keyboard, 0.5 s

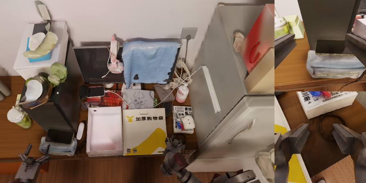R 258 1300 407, 31 71 64, 90 0 -44, 44. L -488 1137 324, 2 35 94, 100 5 -4, 83. Camera 1322, 1 87 49, 100 -1 0

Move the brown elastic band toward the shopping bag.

R> f4 x12
